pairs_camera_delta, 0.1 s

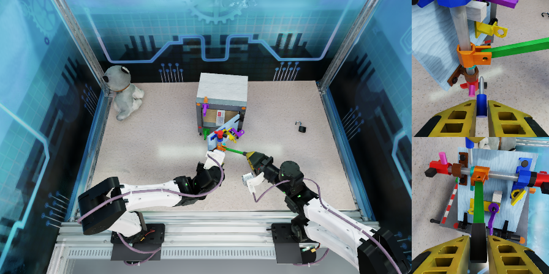R 165 73 908, -64 -52 57, -23 -58 -78, 14. L 43 98 929, 36 -44 82, 91 36 -20, 9. Camera 984, -1 -51 -86

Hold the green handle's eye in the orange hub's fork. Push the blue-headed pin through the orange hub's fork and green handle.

R: grip=-14 | L: position x=+8 y=-8 z=-8 rotation rx=+1.0 ry=+2.3 rz=-0.2 grip=-9
